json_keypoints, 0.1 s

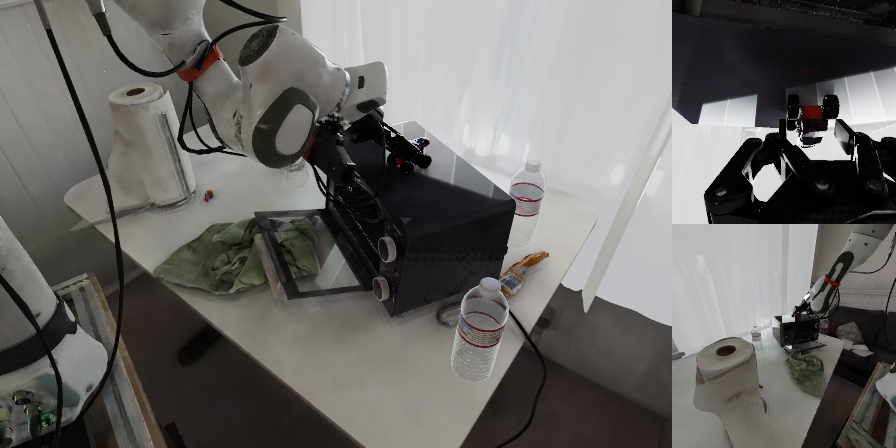R 645 -69 240, 71 -8 -70, 10 99 0, 58. Camera 155 -573 634, 42 66 -62, 81 -58 -6
{"arm": {"points": [558.7, -59.5, 323.0, 640.5, -107.1, 239.7, 648.5, -30.1, 239.5]}}

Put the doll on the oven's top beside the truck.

{"arm": {"points": [558.0, -59.0, 325.0, 639.7, -107.1, 241.6, 647.7, -29.2, 241.4]}}
